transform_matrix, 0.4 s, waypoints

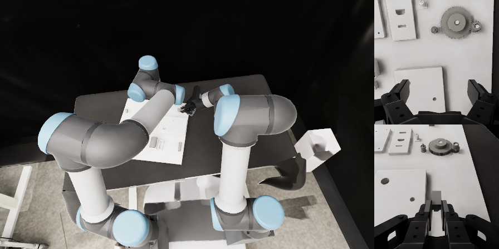R 587 11 75, 18 74 -64, 97 -25 -1, 11. L 591 148 136, -1 0 -100, 95 -31 -1, 72. Camera -118 43 1085, 51 -3 -86, -10 -99 -2
right matrix: 0.162 0.969 0.184 0.587 0.624 -0.245 0.742 0.011 0.765 -0.005 -0.644 0.075; gripper: 0.011
left matrix: 0.309 0.951 -0.013 0.591 0.951 -0.309 0.000 0.148 -0.004 -0.013 -1.000 0.136; gripper: 0.072

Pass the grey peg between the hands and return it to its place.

right matrix: 0.146 0.974 0.173 0.591 0.632 -0.227 0.741 -0.003 0.761 0.001 -0.649 0.064; gripper: 0.000
left matrix: 0.309 0.951 -0.013 0.591 0.951 -0.309 0.000 0.148 -0.004 -0.012 -1.000 0.137
